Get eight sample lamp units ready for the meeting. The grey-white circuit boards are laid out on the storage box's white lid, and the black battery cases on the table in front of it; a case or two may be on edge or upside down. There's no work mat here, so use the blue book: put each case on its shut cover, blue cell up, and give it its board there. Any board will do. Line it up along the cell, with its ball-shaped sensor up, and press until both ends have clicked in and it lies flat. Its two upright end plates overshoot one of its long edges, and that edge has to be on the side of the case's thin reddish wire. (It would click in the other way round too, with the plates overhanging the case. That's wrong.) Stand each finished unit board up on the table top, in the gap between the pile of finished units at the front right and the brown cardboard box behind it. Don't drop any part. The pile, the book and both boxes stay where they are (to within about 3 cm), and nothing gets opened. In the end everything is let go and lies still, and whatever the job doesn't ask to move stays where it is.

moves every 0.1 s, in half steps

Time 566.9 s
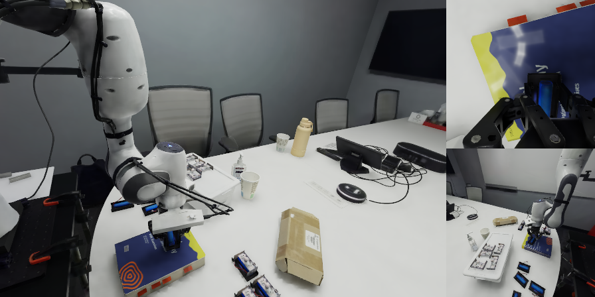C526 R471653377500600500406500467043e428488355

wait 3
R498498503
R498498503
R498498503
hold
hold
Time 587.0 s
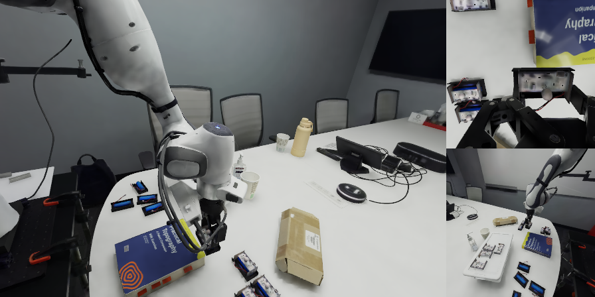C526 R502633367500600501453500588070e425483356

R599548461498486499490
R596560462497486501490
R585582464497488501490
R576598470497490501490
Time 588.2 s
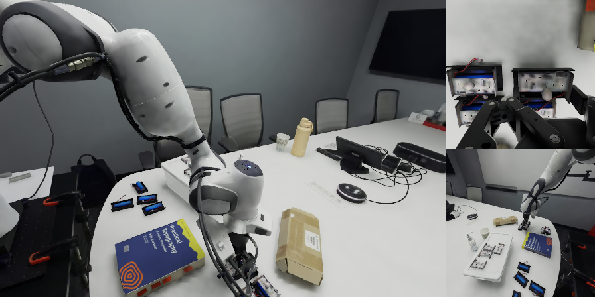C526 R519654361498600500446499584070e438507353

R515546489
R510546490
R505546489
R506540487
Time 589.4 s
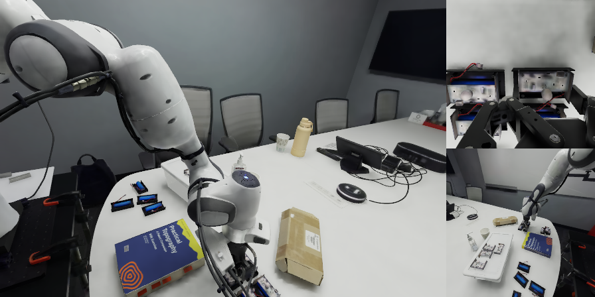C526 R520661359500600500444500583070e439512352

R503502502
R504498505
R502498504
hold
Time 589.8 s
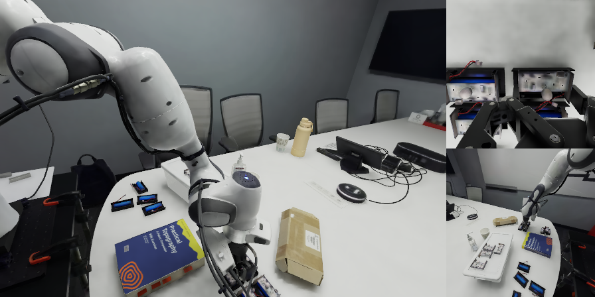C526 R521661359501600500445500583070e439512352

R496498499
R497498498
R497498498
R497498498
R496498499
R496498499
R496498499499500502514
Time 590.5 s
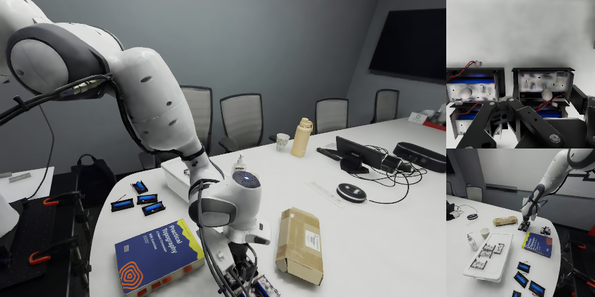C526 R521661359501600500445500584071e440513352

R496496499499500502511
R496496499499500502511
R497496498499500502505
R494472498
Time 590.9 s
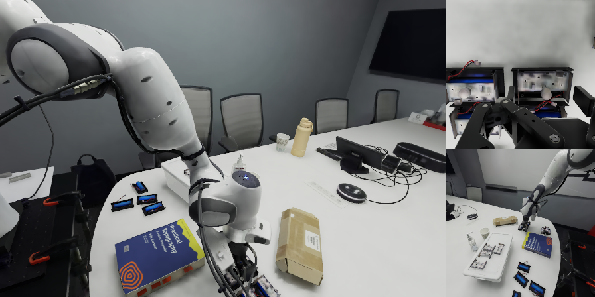C526 R521661360501600500445500584081e439512352

R494448498
R478428507
R460414516
R435422531
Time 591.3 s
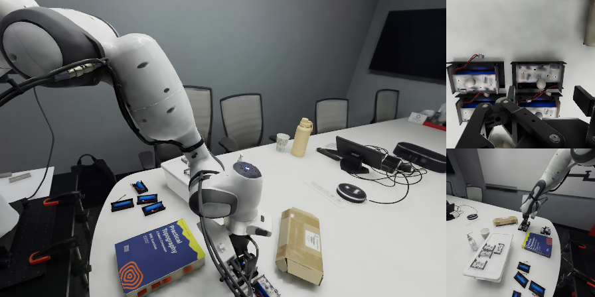C526 R520654361501600500445501584081e438507353

R417434540
R403454545501502503500
R402468547
R403478545501504498485
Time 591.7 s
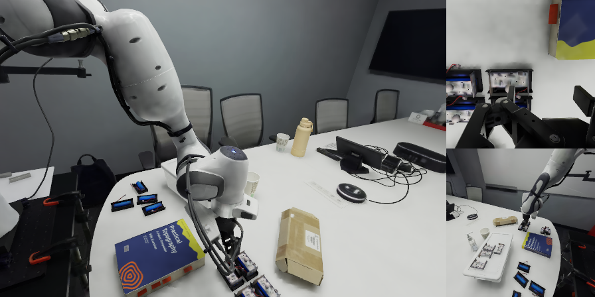C526 R509648369499600500445499584080e433497356

R405482546499504497485
R408484546499504497488
R411482545
R412482547
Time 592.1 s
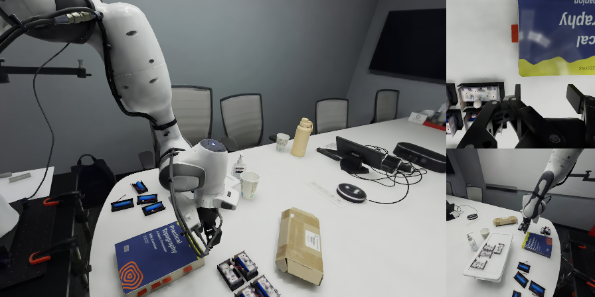C526 R496649377498600499446500584066e430492361

R413482545501504496500
R415482543
R416482544
R416480544501504498500
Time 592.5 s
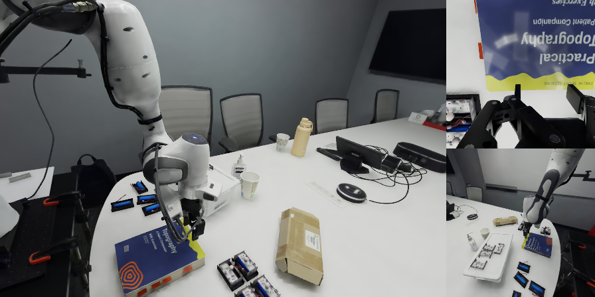C526 R483649385499600499447500585066e426488366

R418480546501506498500
R420480547502506497500
R420480547501506496500
R420482547501506496500
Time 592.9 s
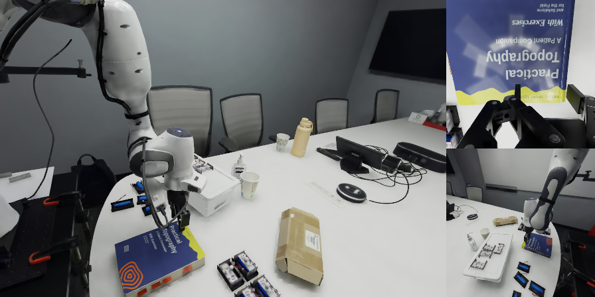C526 R471648393498600499448500585066e422485372

R420482547501506496500
R421482548502506497500
R422482546502506497500
R425482546502506497500
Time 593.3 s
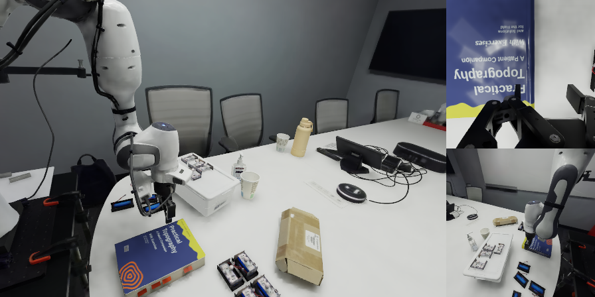C526 R459648401498600499449500586066e417483378

R425484546502506497500
R425484546502506497500
R424484547502504497500
R426484548502504497500
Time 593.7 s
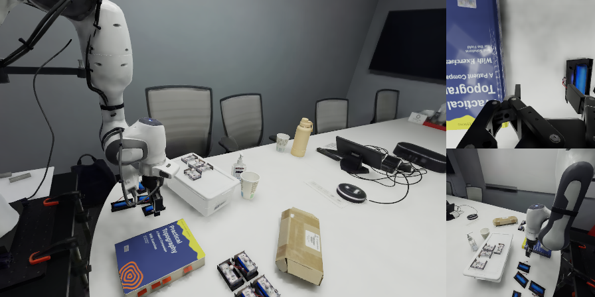C526 R447648408498600499450500587066e412482384

R426484548502506497500
R426484551502506497500
R426484551502506497500
R425484553502506497500
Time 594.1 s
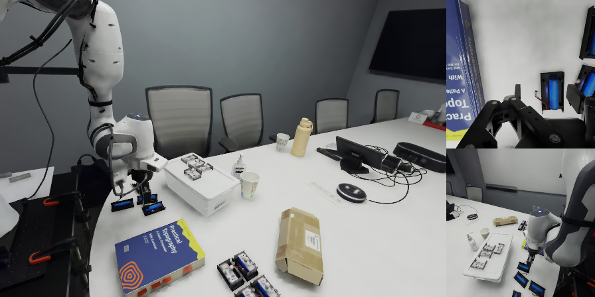C526 R435648416498600498451500587066e406481391

R425484553502506497500
R425486553502504497500
R425488553502504497500
R427492550502504497500
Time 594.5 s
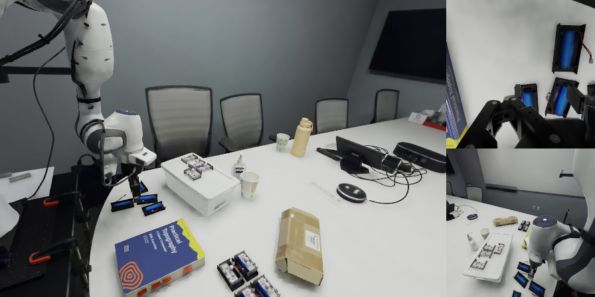C526 R423648424499600498452501588066e399480397

R436494544502506497500
R449496535504506498500
R465506527504504498500
R476514520504504498500
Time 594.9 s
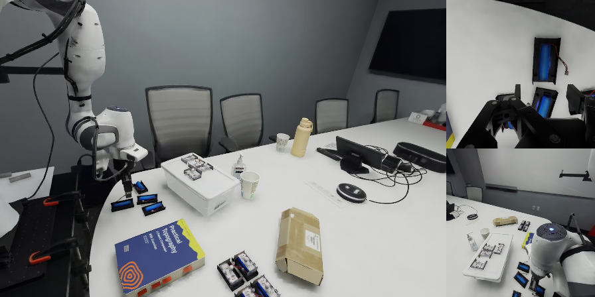C526 R415648429499600498453501588066e393480401

R484520516
R488524514
R488526514
R490526518
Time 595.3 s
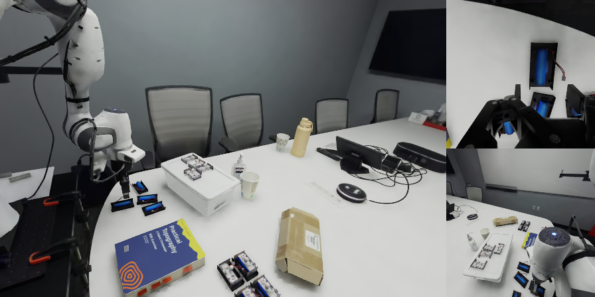C526 R412650429499600498453501588066e393482403

R495526518
R499528516
R501526516
R503522514
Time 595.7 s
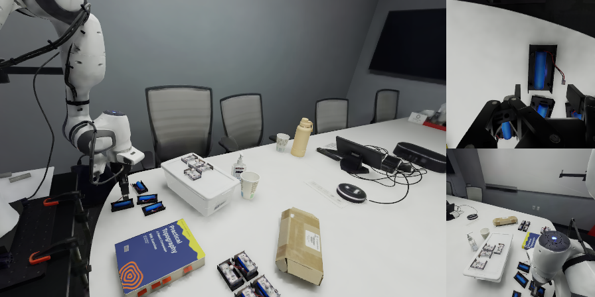C526 R411652430499600498453501588066e393484404

R503516514
R503512514
R503508514
R503508514
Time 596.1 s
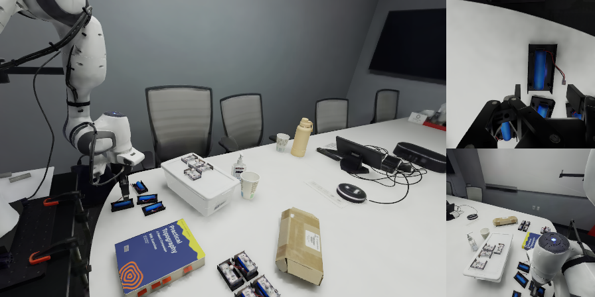C526 R411653430500600499454501589066e394485405

R502506511
R503506507
R503504502
R504502498
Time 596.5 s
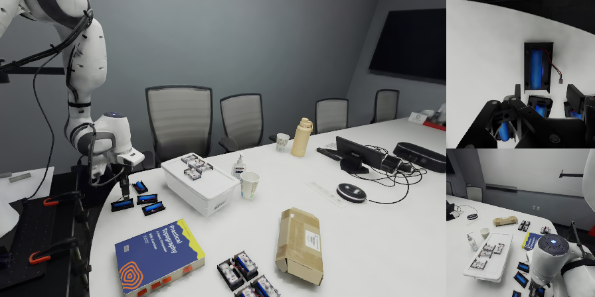C526 R411654432500600500456500590066e394486406

hold
hold
hold
hold
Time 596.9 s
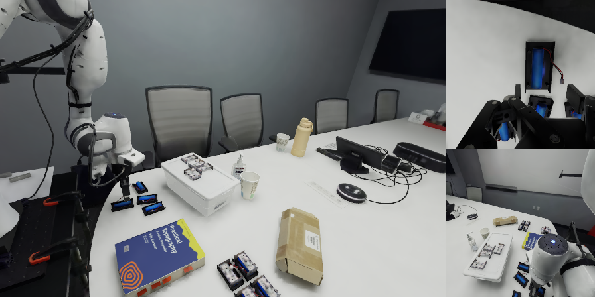C526 R412654431500600499455501589066e394487406

hold
hold
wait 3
R502516501
R505530503
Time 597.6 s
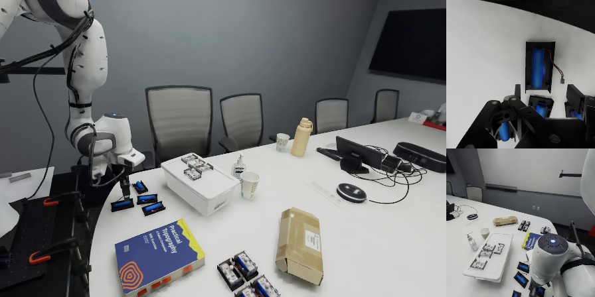C526 R412655431500600500454500589066e395487406

R505534503
R505542503
R505544503
R504542505
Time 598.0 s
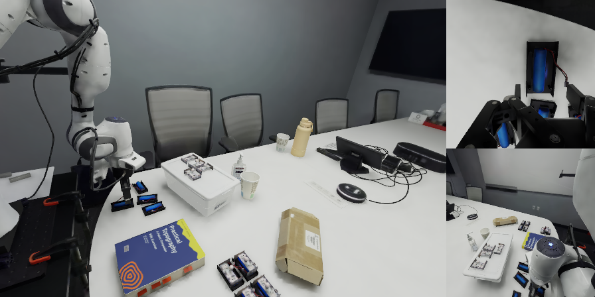C526 R412659431500600499455500589066e396491408

R504538505
R502530504
R502528504
R502526504
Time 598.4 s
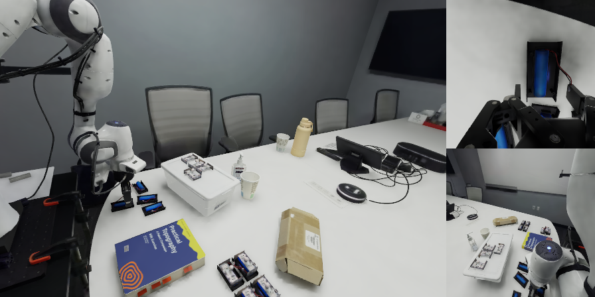C526 R412662432500600499455500589066e397494409

R502524504
R502518501
R502512501
R500508500
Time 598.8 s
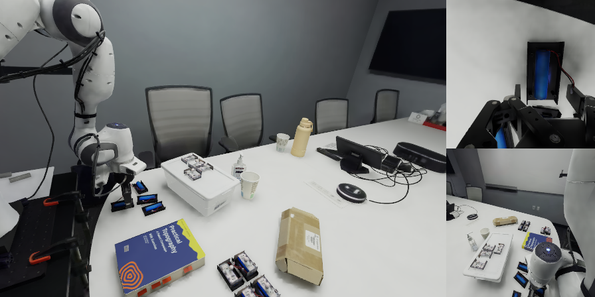C526 R412664432500600499455500589066e398496410

R498506499
R498506499
R498506499
R499506497
R499506497
R499506497
R500504500
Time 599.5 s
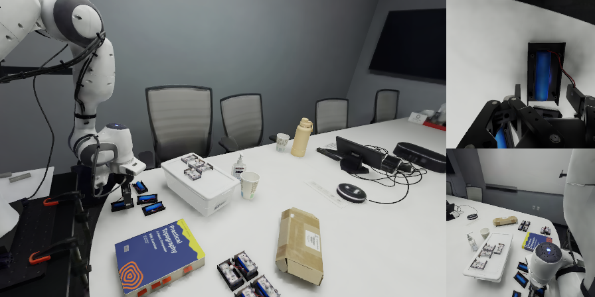C526 R412664431500600499455500589066e398496410

hold
hold
hold
hold
hold
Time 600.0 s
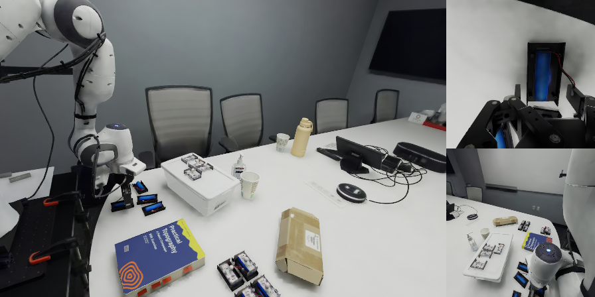C526 R412664432500600500454500589066e398496410

hold
hold
hold
R498500499500502500460
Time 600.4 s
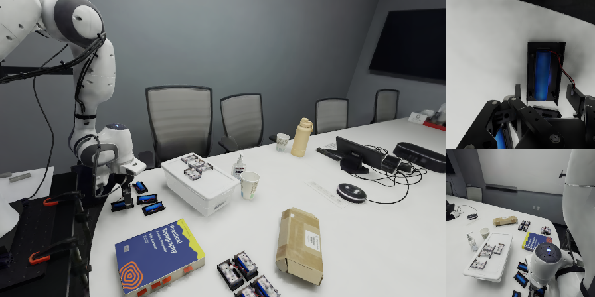C526 R412664432500600500454500589065e398496410

R498500499500502500460
R498498499500502500460
R500498500500502500460
R500498500500502500460
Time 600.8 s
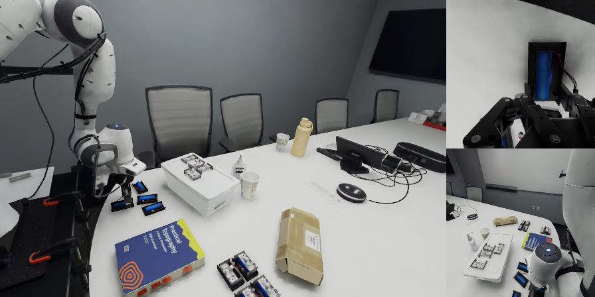C526 R412665432500600500454500589043e399496410

R500498500500502500460
R500476500500502500460
R501452498500502500460
R507426493
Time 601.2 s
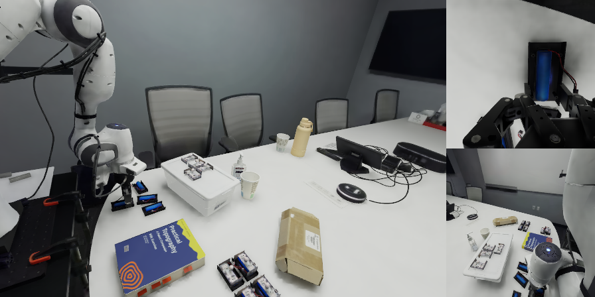C526 R413664432500600500454500589043e398495410

R513402485
R524394468497504501490
R536396452496506502490
R547412438496508502490
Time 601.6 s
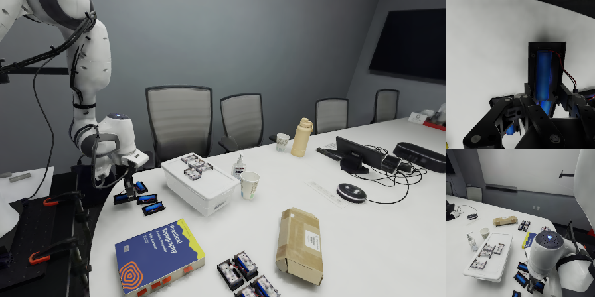C526 R417653431501600501457500590043e397486404

R555428431498506503490
R563448426498504503490
R565462426498504503490
R565472426496504502490
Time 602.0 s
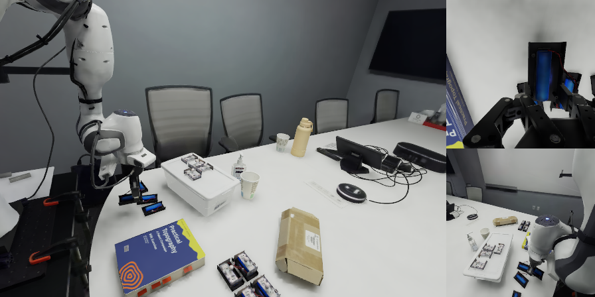C526 R427648421501600501462500593043e401481395

R565478430497504501490
R562480434499502502490
R563480436499502502490
R566480436499502502490
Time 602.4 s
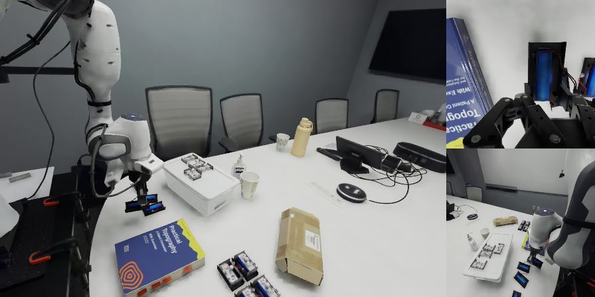C526 R437647412501600500467500594043e407480389

R569480438499504502490
R572480440498504503490
R571480442498504503490
R573480443
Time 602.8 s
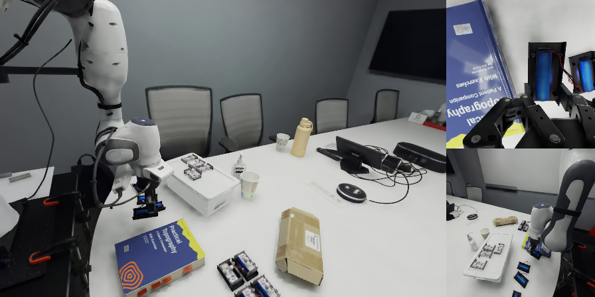C526 R448647403501600500471500596043e412480383

R573482443499502502490
R571482442499502502490
R572484440499504502490
R572488440499504502490
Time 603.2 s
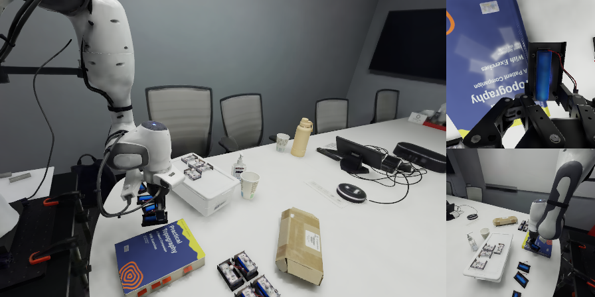C526 R459646394501600500476500597043e416481377

R572490440498504503490
R569498445
R562506455498500503490
R554512464499500502490
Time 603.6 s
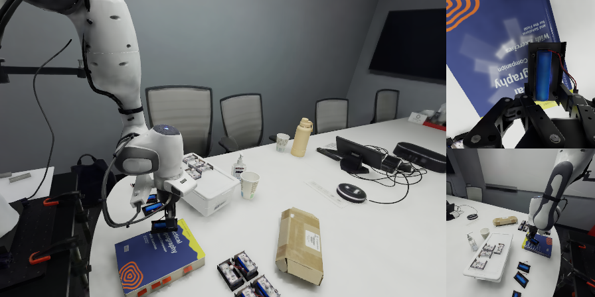C526 R469645386501600500480500598043e419481371

R536512476
R526520484
R517522490
R515524493
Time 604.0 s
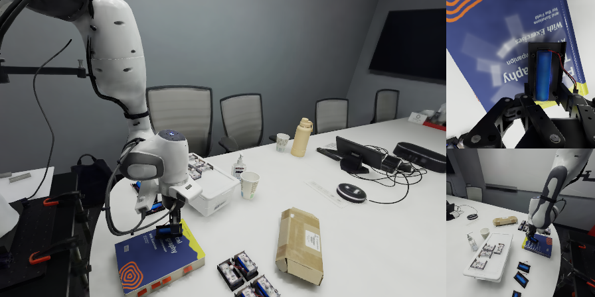C526 R472647383501600500481500598043e422484370

R515524493
R515522493501496503490
R509520494
R504518498
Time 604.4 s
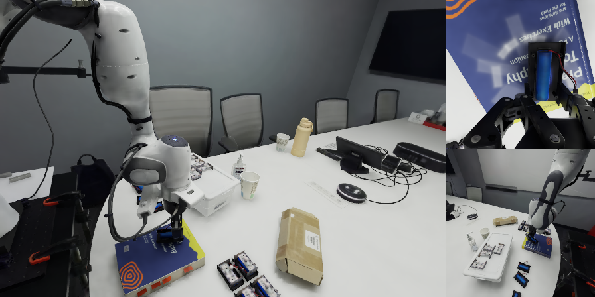C526 R473650382500600500482500598043e424487370

R500518500
R499512504
R501506506
R505502506
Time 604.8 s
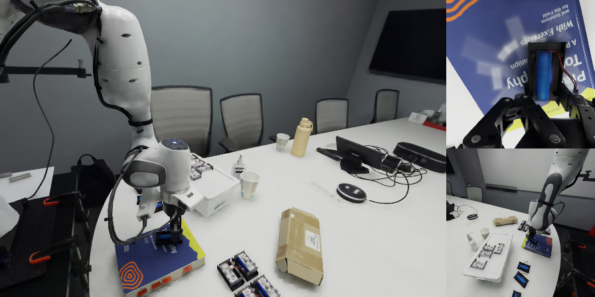C526 R473652381499600500482500598043e425488370

R507500505
R507500505
R505500503
R505500503
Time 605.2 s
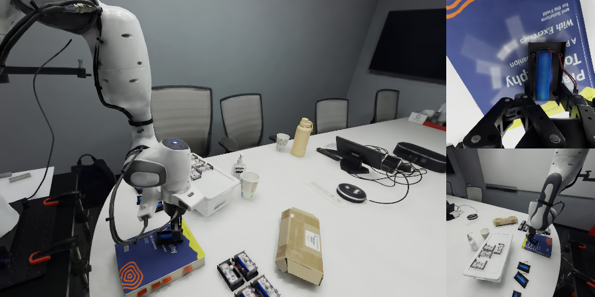C526 R473652382500600500480500598043e425488370

hold
hold
hold
hold
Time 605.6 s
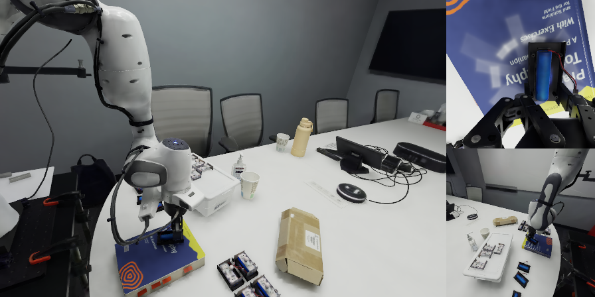C526 R474652382500600500479500598043e425488370

hold
R500500500500500500518
R500498500500500500518
R500498500500500500518
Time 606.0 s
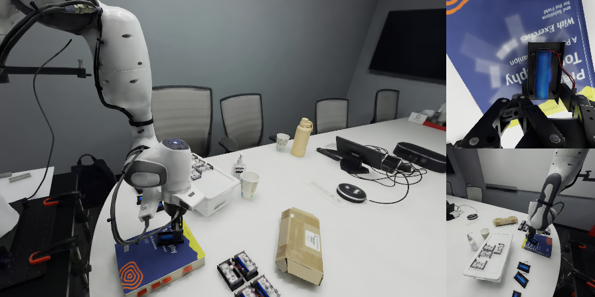C526 R474652382500600500479500598053e425488370

R498498499500502500512
R498476503500500500500
R498454506
R499436526500494500500
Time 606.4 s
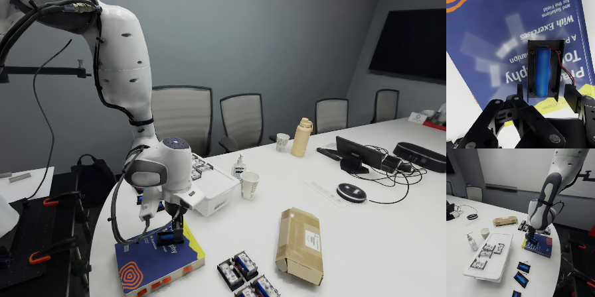C526 R475651383501600500479500598061e424487370

R497420547499490502500
R489420565498486503500
R484424576498482503500
R484434576495480504500
